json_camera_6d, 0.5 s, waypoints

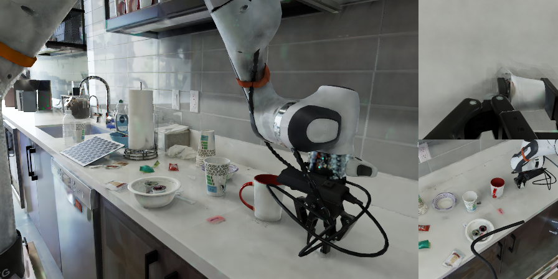R 246 234 633, -4 98 19, -62 -17 76, 37. Camera 366, 3 -98 -20
{"arm": {"position": [0.246, 0.234, 0.633], "rotation": [-0.780, 0.090, -0.619, -0.624, -0.172, 0.762], "gripper": 0.037}}

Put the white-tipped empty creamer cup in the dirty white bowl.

{"arm": {"position": [0.247, 0.232, 0.633], "rotation": [-0.781, 0.093, -0.618, -0.624, -0.182, 0.760], "gripper": 0.000}}
